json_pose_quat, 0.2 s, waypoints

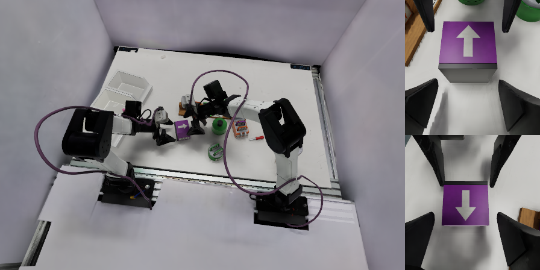R 274 106 80, -26 85 -46, 95 30 2, 83. L 255 170 44, 27 -90 -36, -96 -29 1, 82. Camera -198 5 891, 47 3 -88, 11 -99 2
{"right": {"position": [0.274, 0.106, 0.080], "rotation": [0.415, -0.503, -0.690, -0.314], "gripper": 0.083}, "left": {"position": [0.255, 0.170, 0.044], "rotation": [0.340, 0.662, -0.490, 0.454], "gripper": 0.082}}

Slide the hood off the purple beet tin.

{"right": {"position": [0.271, 0.116, 0.052], "rotation": [0.414, -0.509, -0.690, -0.306], "gripper": 0.084}, "left": {"position": [0.257, 0.169, 0.036], "rotation": [0.332, 0.677, -0.482, 0.446], "gripper": 0.084}}
